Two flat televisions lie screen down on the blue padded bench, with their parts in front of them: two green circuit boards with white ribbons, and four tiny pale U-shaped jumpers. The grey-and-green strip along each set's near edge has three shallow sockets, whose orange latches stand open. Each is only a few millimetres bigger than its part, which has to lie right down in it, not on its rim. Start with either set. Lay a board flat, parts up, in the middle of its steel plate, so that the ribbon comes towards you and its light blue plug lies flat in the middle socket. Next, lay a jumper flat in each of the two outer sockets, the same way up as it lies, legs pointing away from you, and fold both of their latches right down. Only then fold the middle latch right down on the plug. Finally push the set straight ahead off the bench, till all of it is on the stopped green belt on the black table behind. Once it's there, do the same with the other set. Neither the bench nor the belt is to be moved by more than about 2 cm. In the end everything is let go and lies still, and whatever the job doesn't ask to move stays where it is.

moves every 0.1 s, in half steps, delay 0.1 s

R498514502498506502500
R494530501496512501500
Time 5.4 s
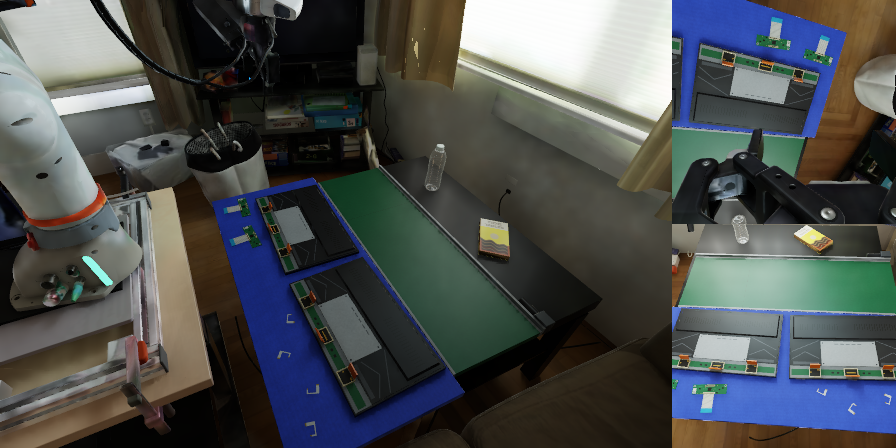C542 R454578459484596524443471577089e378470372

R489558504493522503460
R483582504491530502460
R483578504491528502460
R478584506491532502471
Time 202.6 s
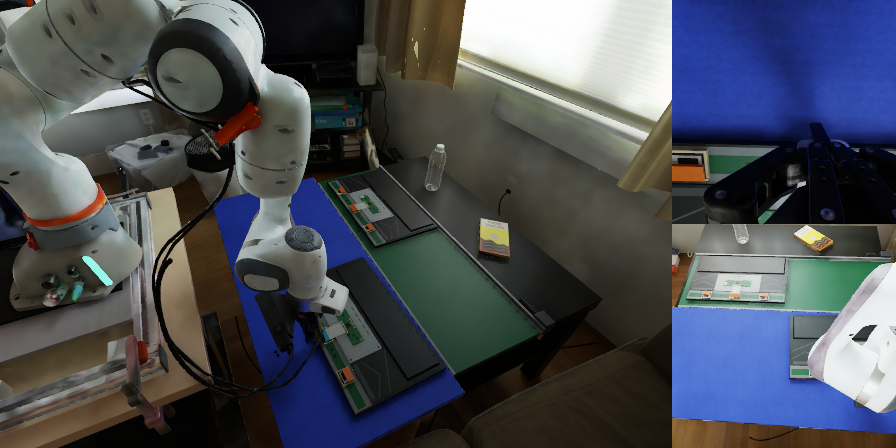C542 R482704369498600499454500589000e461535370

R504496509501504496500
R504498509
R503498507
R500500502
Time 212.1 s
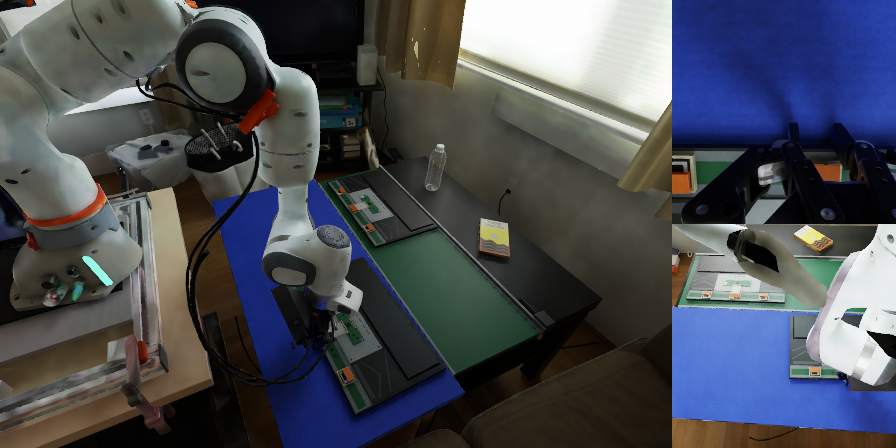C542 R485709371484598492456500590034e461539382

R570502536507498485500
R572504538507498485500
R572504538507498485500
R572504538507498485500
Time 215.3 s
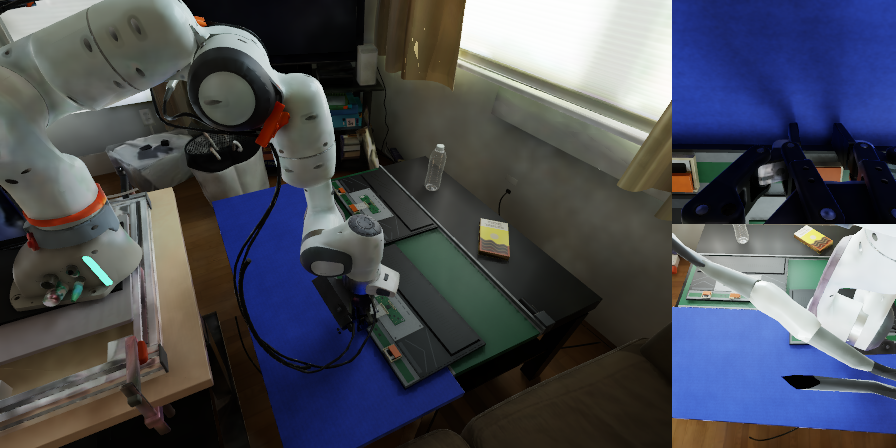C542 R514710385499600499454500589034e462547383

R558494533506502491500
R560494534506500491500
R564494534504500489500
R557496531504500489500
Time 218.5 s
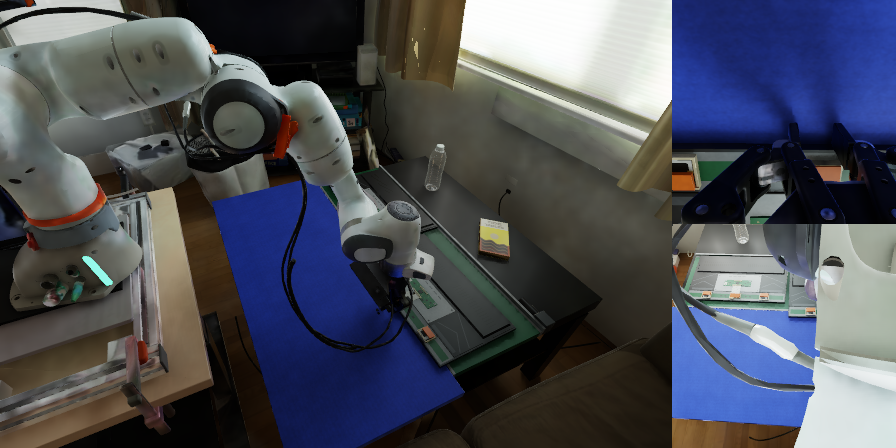C542 R538710399502600502457499590034e461558388

R563494522503504488500
R565494522503504488500
R563494520503504488500
R561494519503502488500
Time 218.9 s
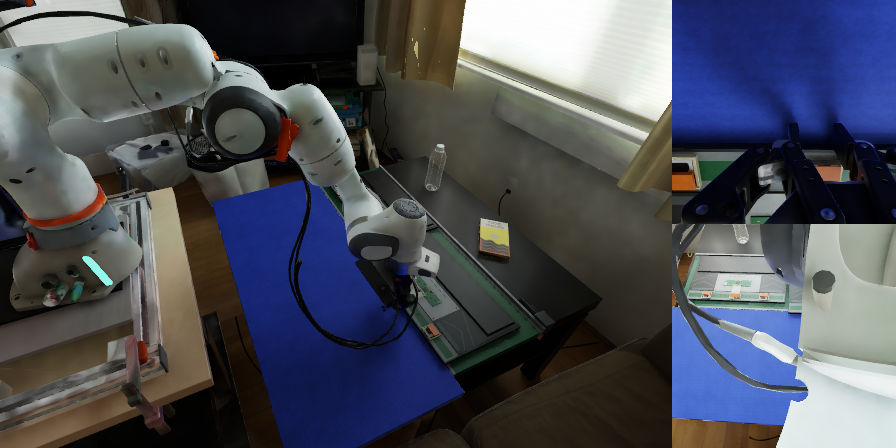C542 R542710401502600502458499591034e460561389

R560494517503502488500
R556494514503502488500
R554494514502502490500
R552494513502502490500
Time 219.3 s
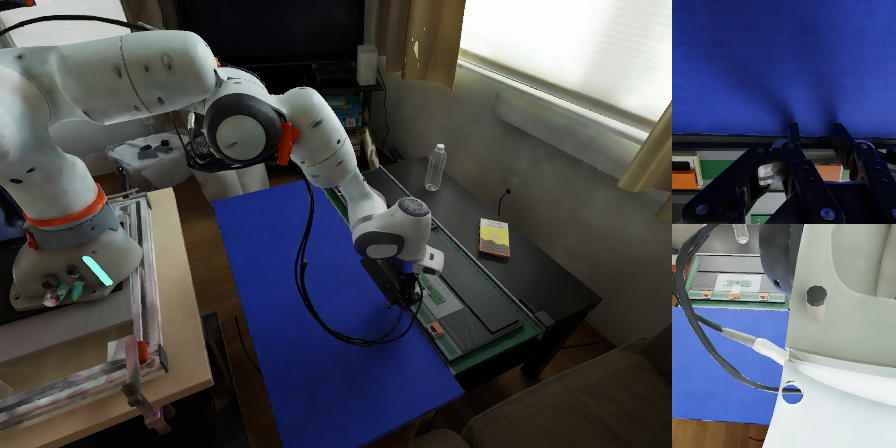C542 R545710402503600502458499591034e460564389

R550496513502502490500
R550496513503502488500
R545494510503502488500
R541494507502502490500
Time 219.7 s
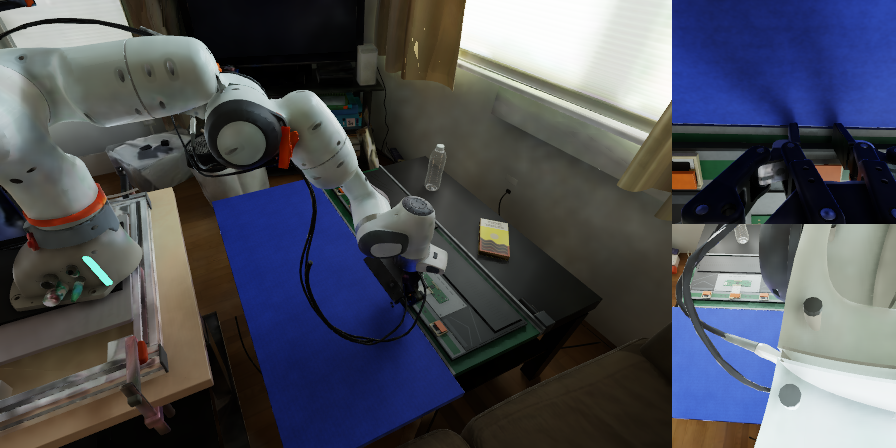C542 R547710403503600502459499591034e460566389

R538494506502502490500
R536494506502502490500
R534494505502502490500
R534494503502502490500
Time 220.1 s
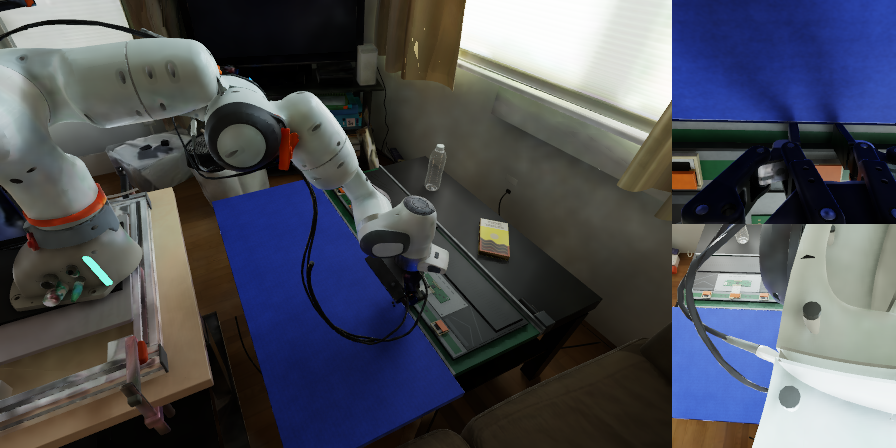C542 R548710404503600502459499591034e459567389

R532494503502502490500
R532494503502502490500
R523484499502502490500
R513474495502502490500
R504442489502502490540
R493412484502502490540
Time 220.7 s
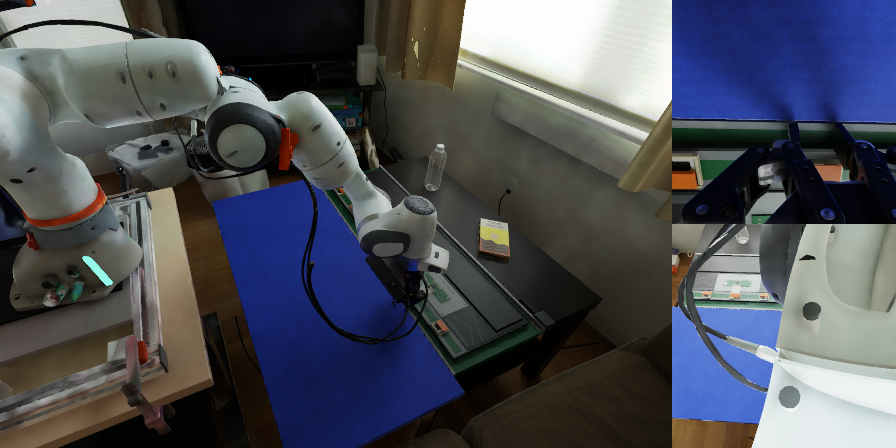C542 R548710404504600502459499591036e460566389

R489372483501502496540
R477346485499502504540
R468342485498500510532
R459348483497500514521
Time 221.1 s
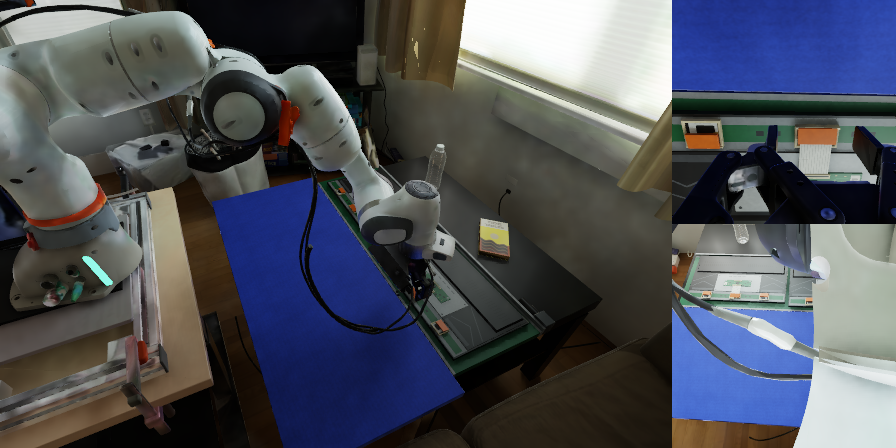C542 R551696403507600502460501592072e460554390

R453370482495500513512
R453390482496500511500
R455418482496500509500
R459440483496500507500
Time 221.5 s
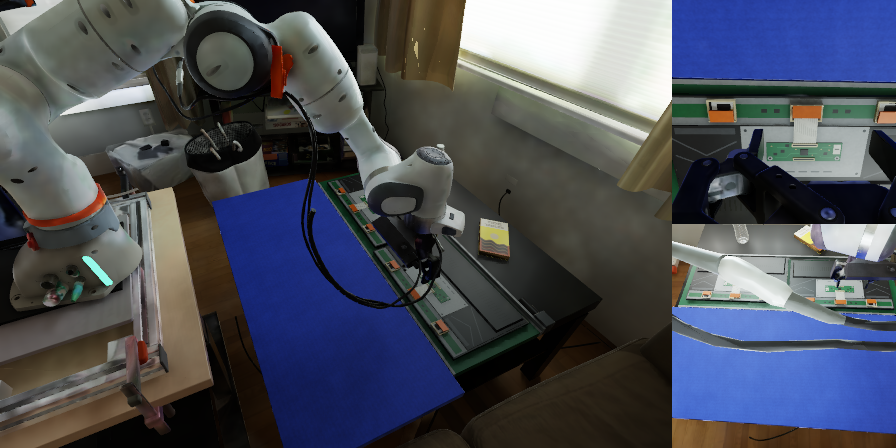C542 R550678403502600501460500591089e459538390

R465462482497500505500
R471476483
R475484484
R479488485
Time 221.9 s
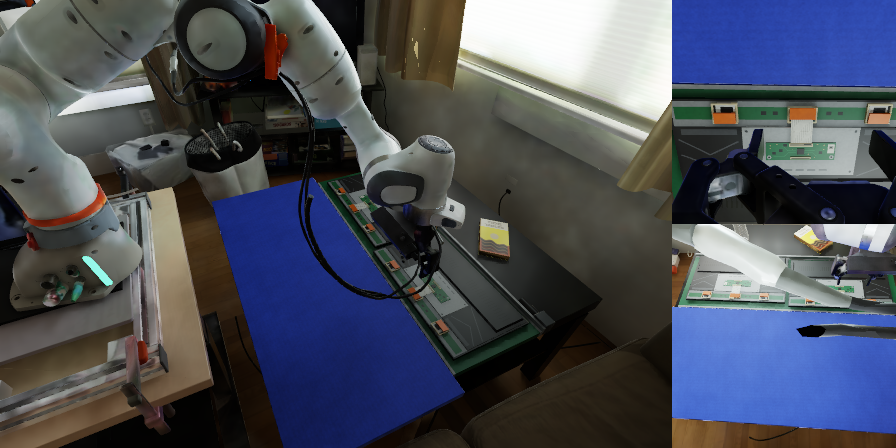C542 R548674402500600501460500592089e458532390

R480488488
R484488488
R489488494
R495492497
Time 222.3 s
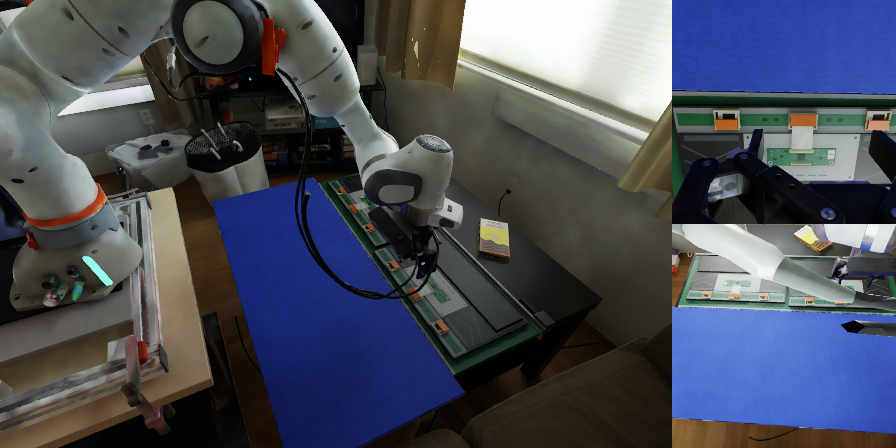C542 R546673401499600500460500592089e458530390

hold
hold
R506506501
R506506501
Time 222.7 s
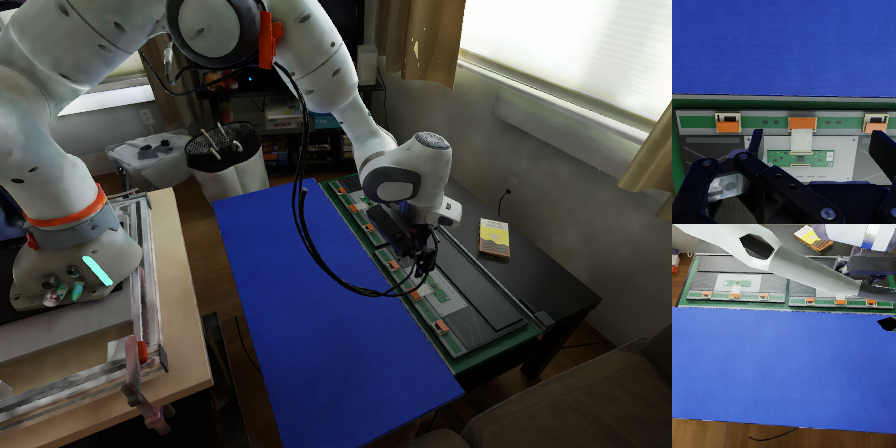C542 R544671401499600499460500591089e457529390

R508506502
R508506502
R506506501
R506506501
R504506501
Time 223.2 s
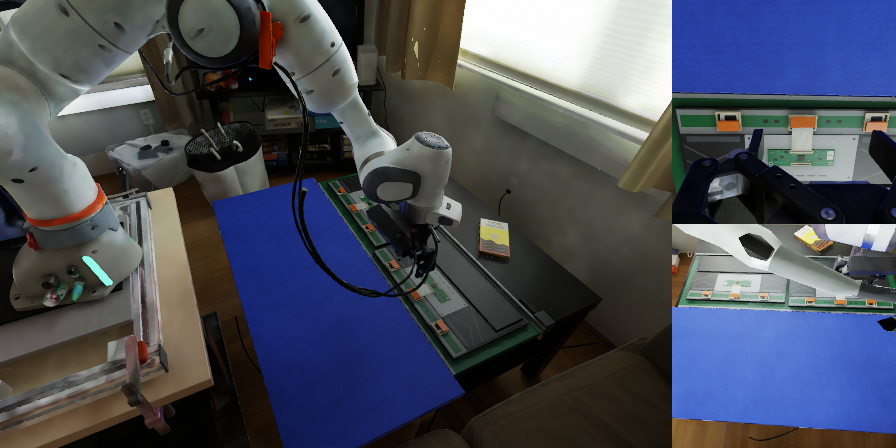C542 R545671401499600499460500591089e457529390

R504506501
R504506501
R504504501
R504502501
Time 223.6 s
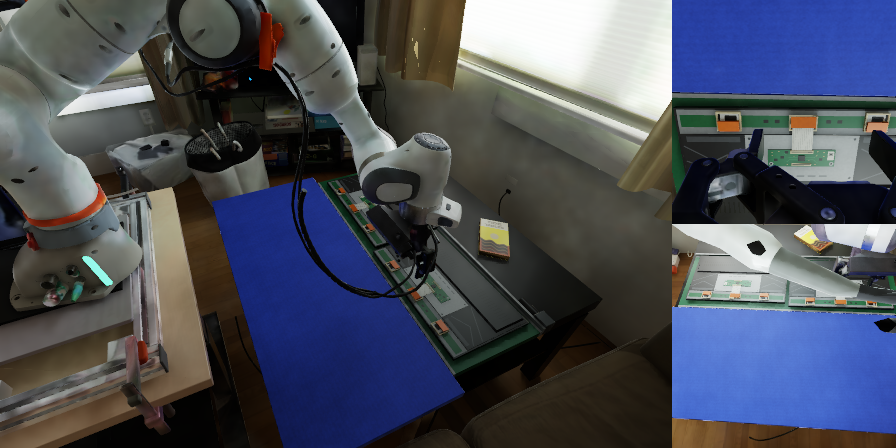C542 R545672400500600499460500591089e457529390

R505500503
R505500503
R505500503
hold
hold
